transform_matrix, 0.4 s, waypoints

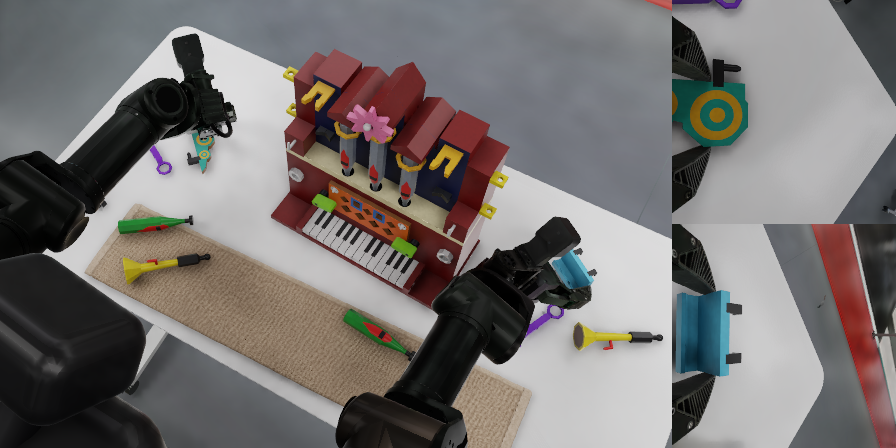R 705 -398 31, 66 -48 -57, -58 -81 0, 72. L 642 349 13, 32 38 -87, 75 -66 -1, 60. Camera 5 -327 1204, 42 25 -87, 51 -86 0
right matrix: 0.466 -0.585 0.664 0.705 -0.336 -0.811 -0.479 -0.398 0.819 0.000 -0.574 0.031; gripper: 0.072
left matrix: 0.580 0.750 0.317 0.642 0.649 -0.661 0.377 0.349 0.493 -0.013 -0.870 0.013; gripper: 0.060

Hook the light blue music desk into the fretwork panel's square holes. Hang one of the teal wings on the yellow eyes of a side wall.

right matrix: 0.464 -0.583 0.667 0.655 -0.329 -0.812 -0.482 -0.371 0.823 0.004 -0.568 0.078; gripper: 0.061
left matrix: 0.581 0.657 0.480 0.644 0.489 -0.753 0.440 0.339 0.651 -0.021 -0.759 0.078; gripper: 0.049
